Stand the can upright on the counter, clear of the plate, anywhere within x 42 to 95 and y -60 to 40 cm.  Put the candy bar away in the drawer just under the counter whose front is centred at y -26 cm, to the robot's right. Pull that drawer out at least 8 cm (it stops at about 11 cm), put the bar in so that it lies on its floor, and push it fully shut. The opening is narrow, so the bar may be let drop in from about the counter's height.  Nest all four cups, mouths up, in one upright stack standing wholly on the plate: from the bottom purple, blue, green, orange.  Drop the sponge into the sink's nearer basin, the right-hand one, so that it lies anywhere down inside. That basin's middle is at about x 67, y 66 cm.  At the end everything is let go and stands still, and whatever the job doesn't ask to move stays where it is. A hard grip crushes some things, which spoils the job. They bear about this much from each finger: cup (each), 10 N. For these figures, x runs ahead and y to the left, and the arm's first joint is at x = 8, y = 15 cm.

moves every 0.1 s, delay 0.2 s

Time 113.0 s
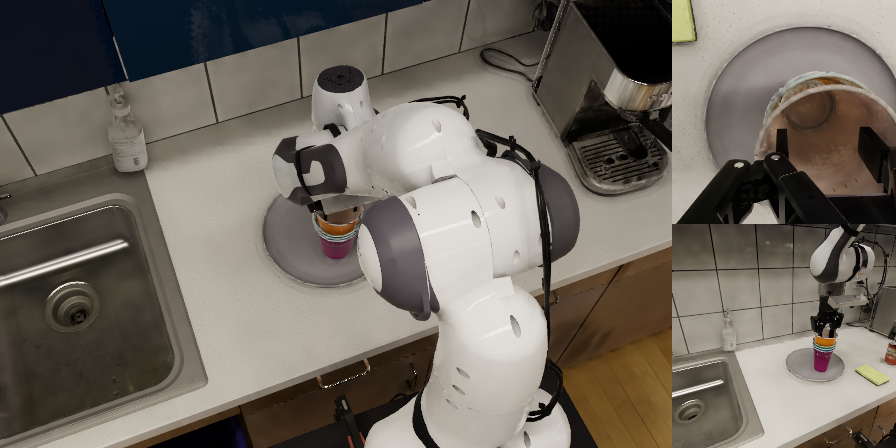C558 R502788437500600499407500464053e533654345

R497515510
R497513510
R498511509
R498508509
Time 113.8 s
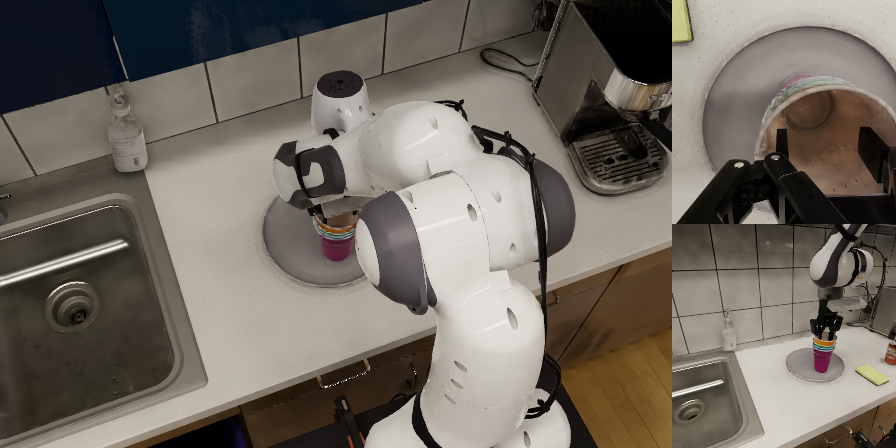C558 R502790437500600499407500465053e532655347

R498505506500500500490
R499504503500500500493
R499501502
hold
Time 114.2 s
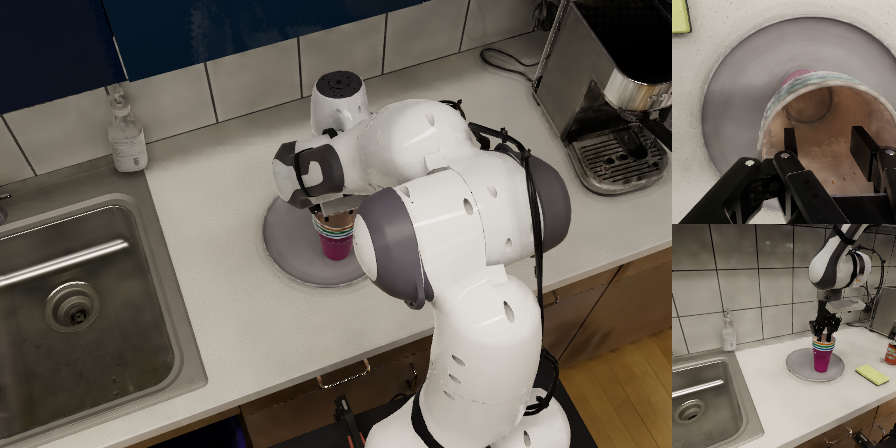C558 R501792439500600500406500465043e532656349

R500500500
R500500500
hold
hold
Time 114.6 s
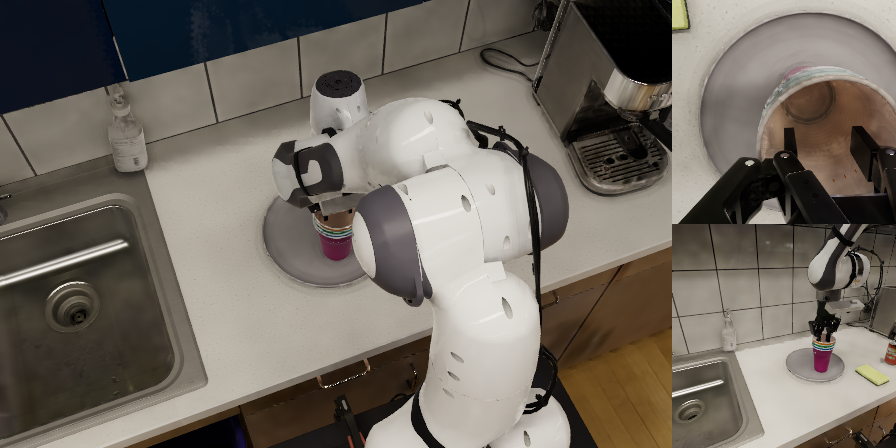C558 R501792440500600500406500465043e531657349

R500487499
R500474499
R501466498
R502462495501500500500
R508462491508500504500
R513465487515499507500
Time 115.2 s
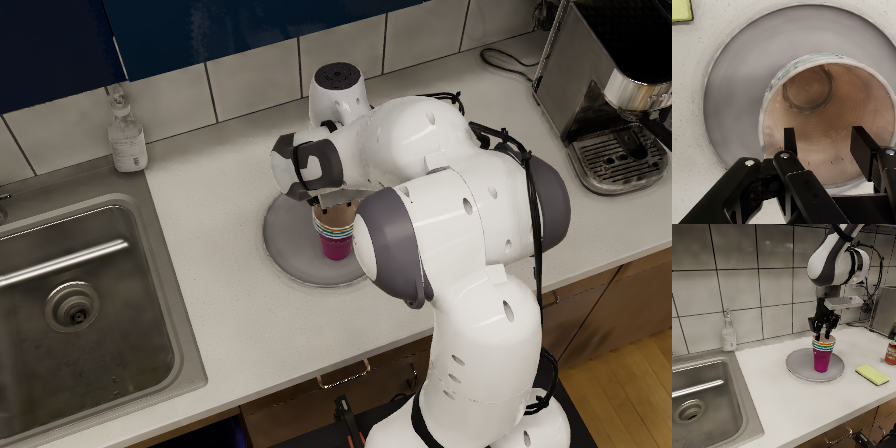C558 R501787442500600502406500465043e532655347

R527475478515499507540
R540484469511498506540
R548489465508498504540
R551495467504497503531
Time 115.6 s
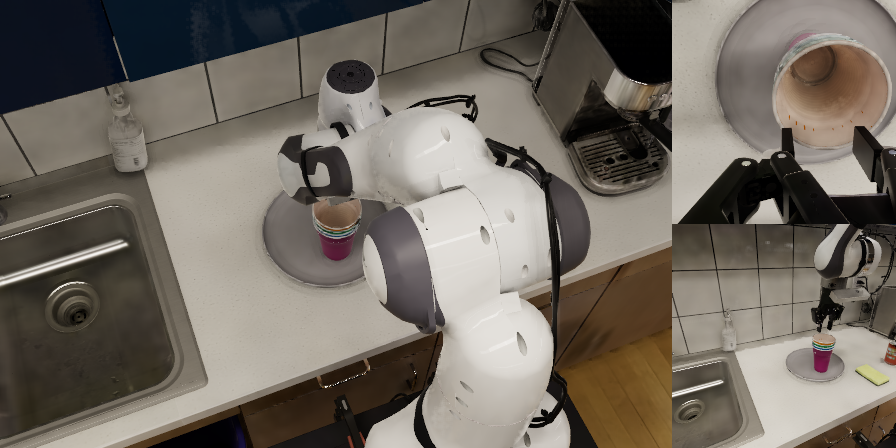C558 R503780443496599514406501465051e534652339

R550500469500497501523
R548504471498497501514
R546509473496498500506
R544512474495498500500
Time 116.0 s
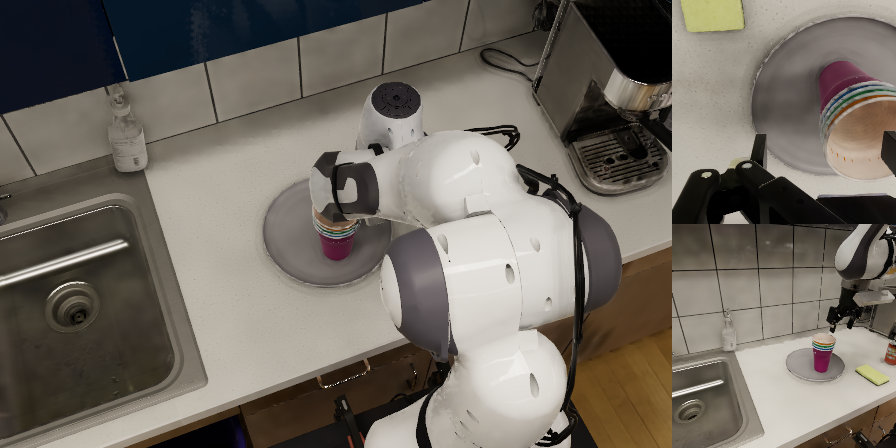C558 R520780436495598517407502464087e538650331

R543514474494498499500
R541519475493497499500
R540523477492497499500
R539527479492497499500
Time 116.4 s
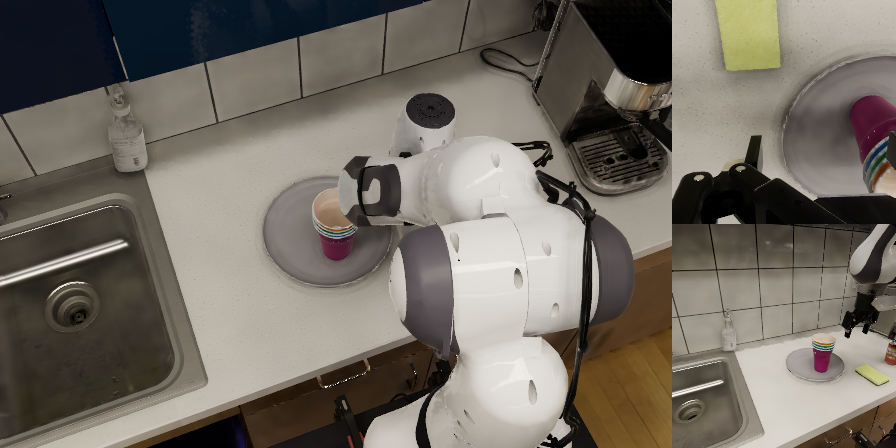C558 R533784431497599512406501465087e540650331

R537533481492497498500
R533534483493497498500
R528532486494497498500
R524527491496497499500
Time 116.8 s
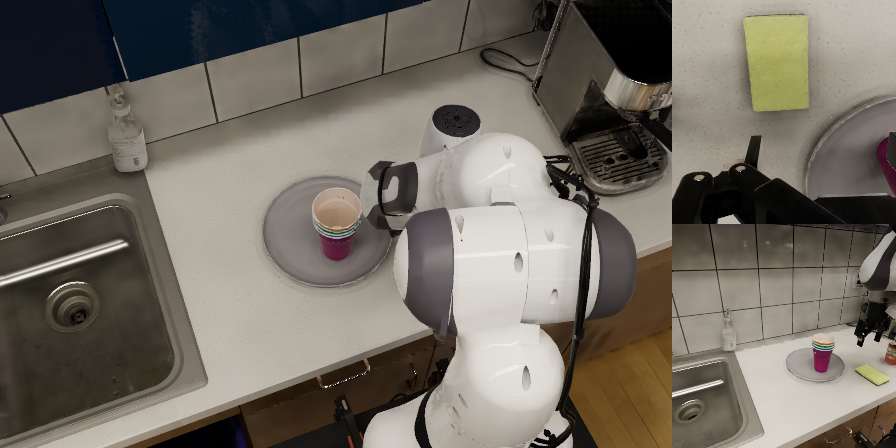C558 R542792426498600506406500465087e542651334

R517518495497497500500
R512515497499497500500
R509513499
R508513499
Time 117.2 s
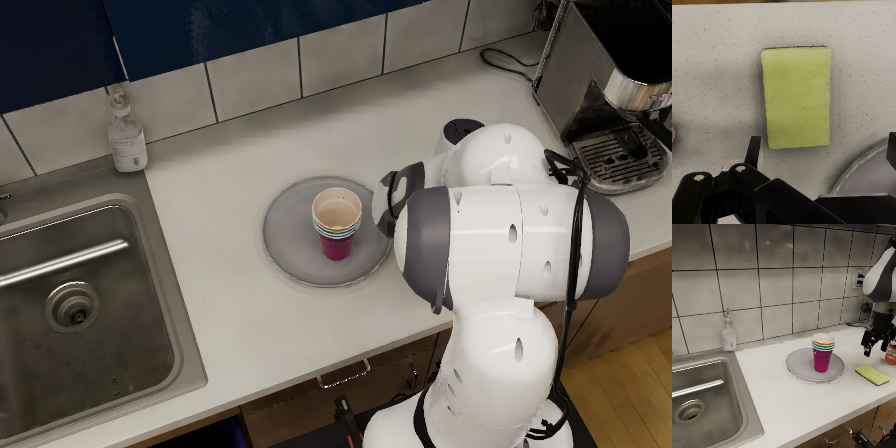C558 R548800423500600501407500464087e542652341

R507512498
R507511498499498501500
R507510498
R507509499
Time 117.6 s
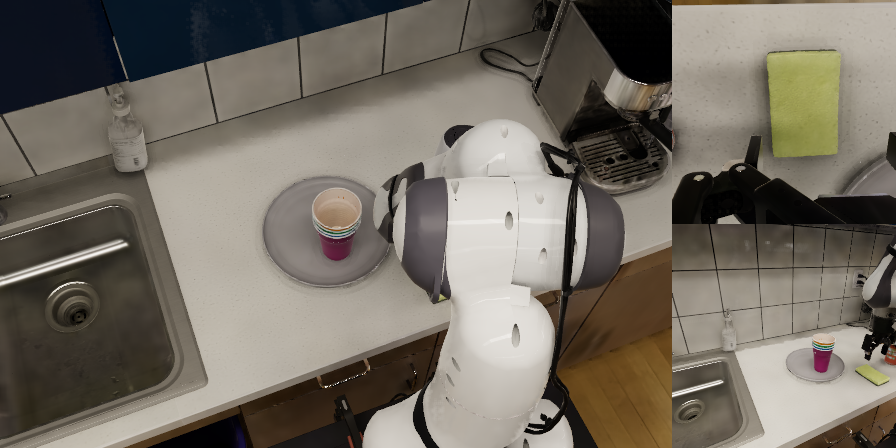C558 R549804423501600501407501464087e542654344

R507509500
R506507500
R504504499
R503502499
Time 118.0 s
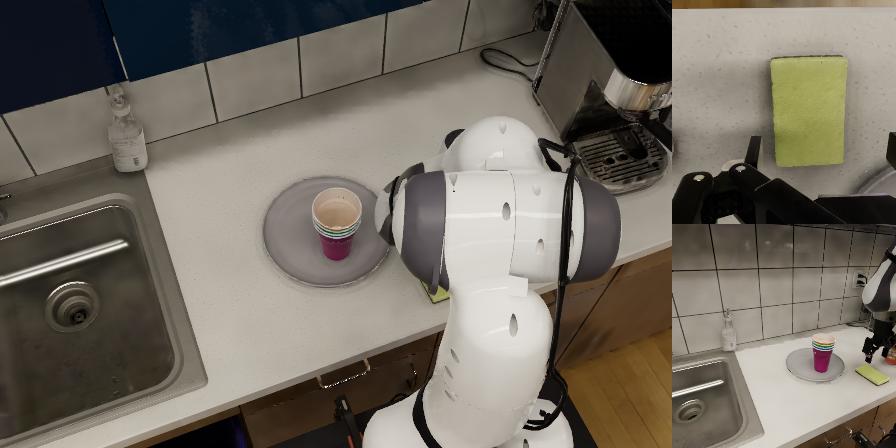C558 R551806423501600500407501463087e542655347

R502500500
R502499500
R502499500
R502500499
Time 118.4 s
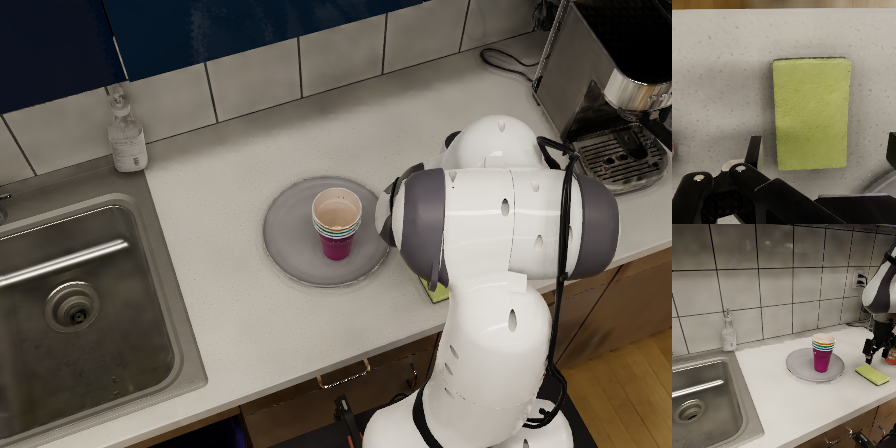C558 R551807423501600500407501463087e542655348

hold
hold
R497500499
R497500499
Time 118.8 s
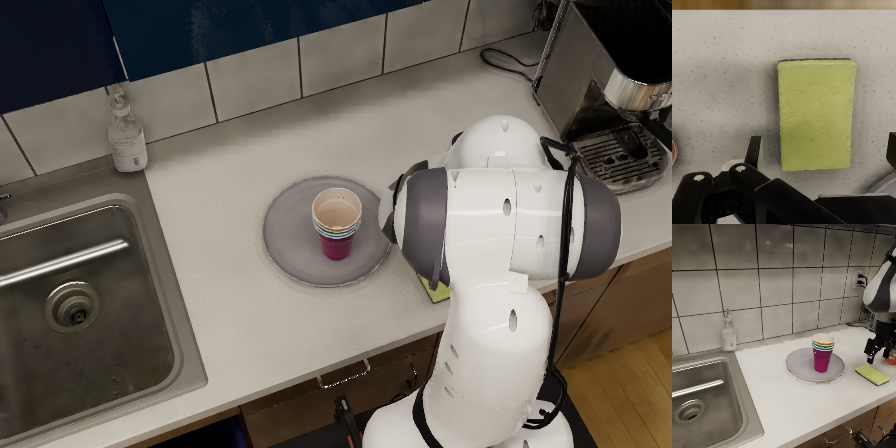C558 R552807423500600500407500462087e543655348

hold
hold
hold
hold
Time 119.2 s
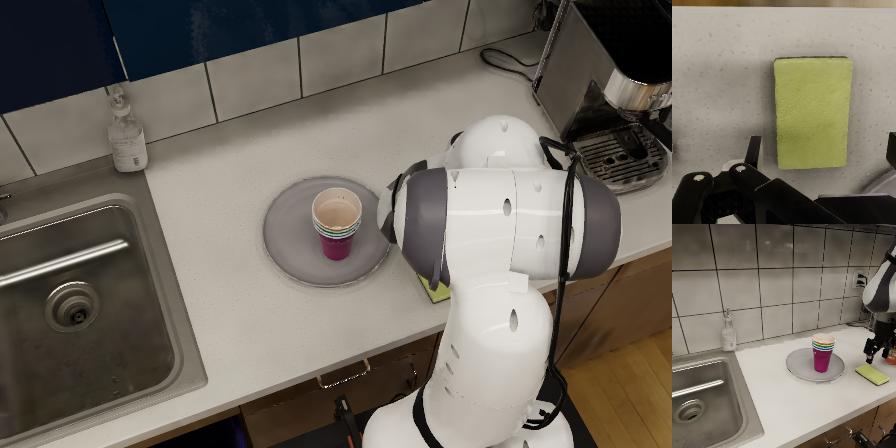C558 R551807423499600500408499462087e542655348

R500514499
R500525500
R499533500499499499500
R500534500
R500529502
R500523504
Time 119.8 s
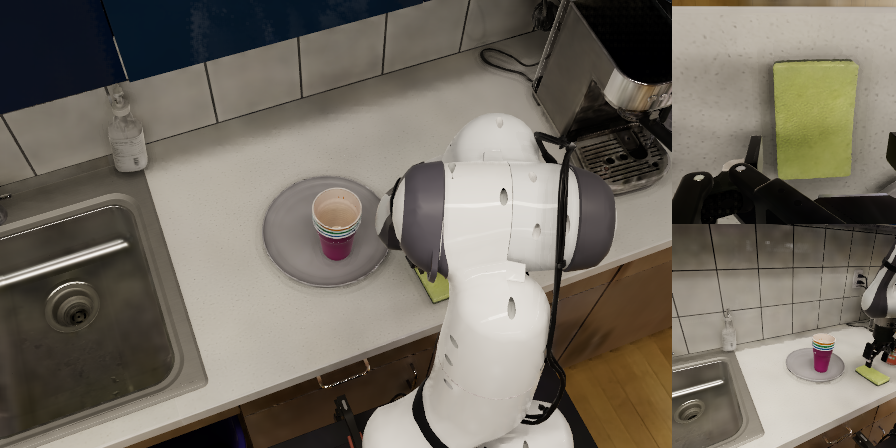C558 R551814422500600500407500462087e542658353

R500518506
R501514506
R501513506
R501512505
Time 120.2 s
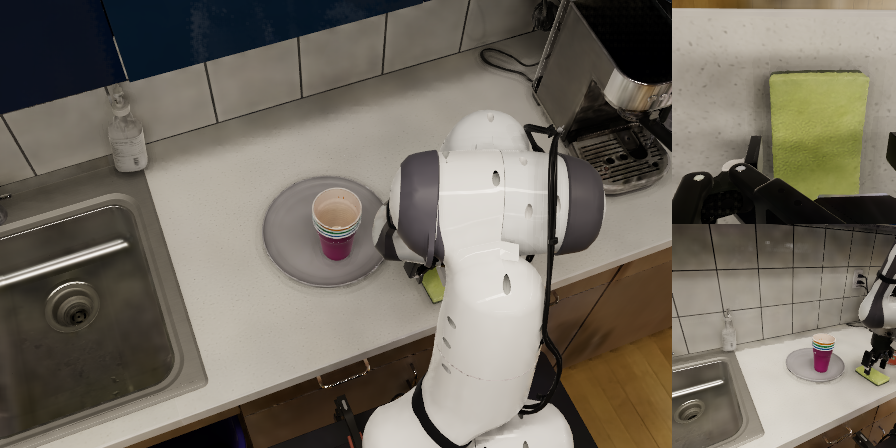C558 R551819422500600500408500462087e542661358

R500512505
R500512505
R500510505
R500507505
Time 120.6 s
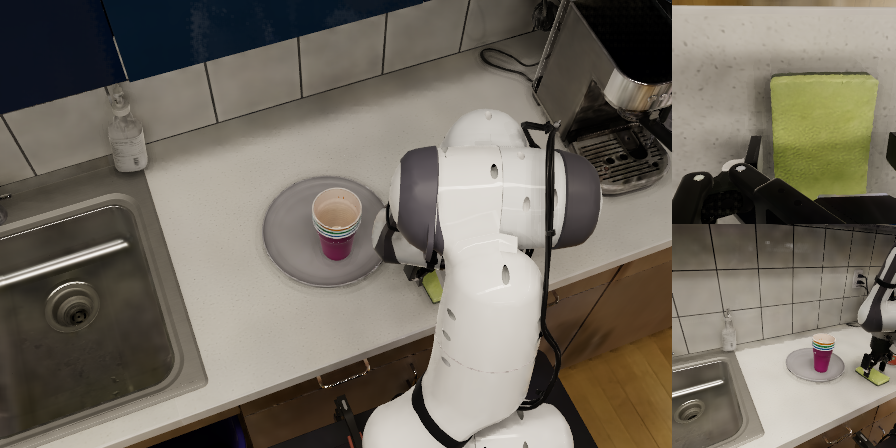C558 R551823422500600500408500462087e542663361

R500505504
R500503504
R500502504
R500501504
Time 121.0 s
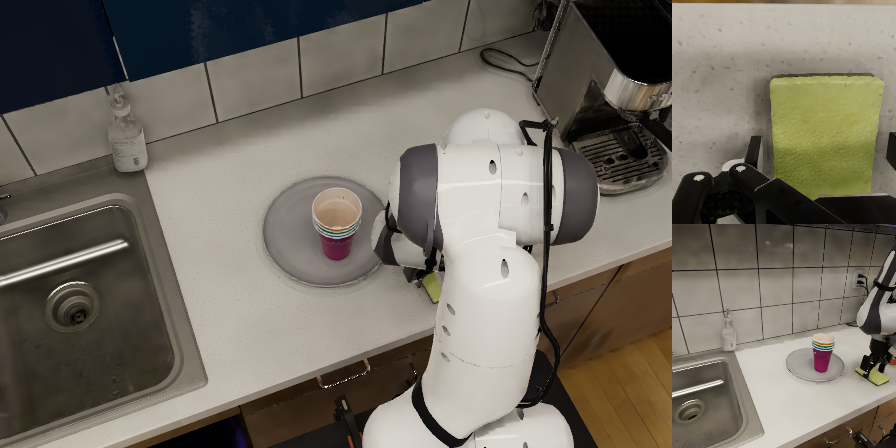C558 R551824422500600499408500462087e542664363

R500501502
hold
hold
hold
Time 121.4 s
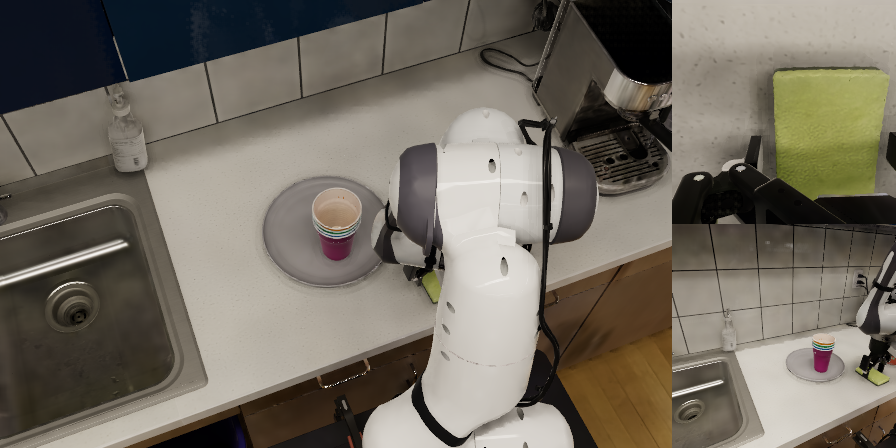C558 R551824423500600500408500461087e542664363

hold
hold
R500499499500500501460
R500499499500500501460
R500499499500500500460
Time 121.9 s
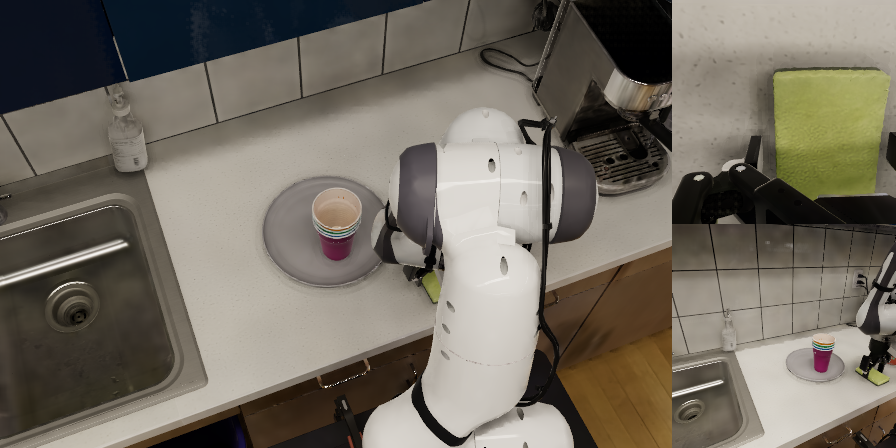C558 R551825423500600500408500461083e543664363

R501499500500500500460
R500499500500500500460
R500499500500500500460
R500499500500500500460
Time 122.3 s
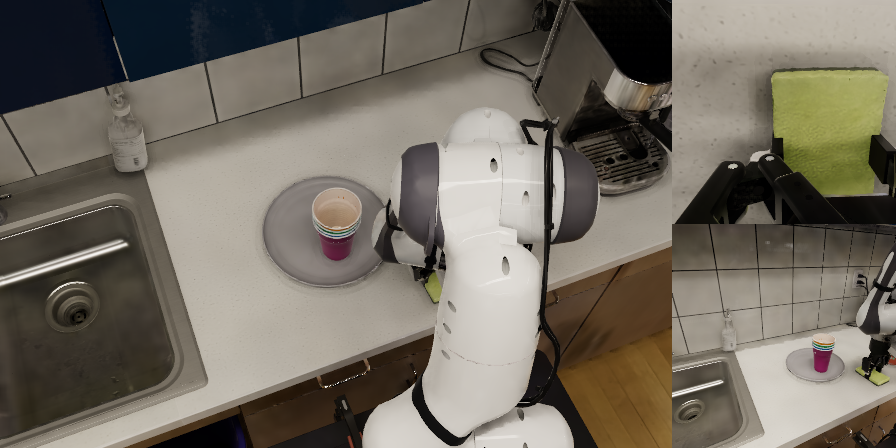C558 R551825423500600500408500461059e543664363

R500499500500500500460
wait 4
R500486499
R499473499
R493464496502500501490
R487458492504500501490
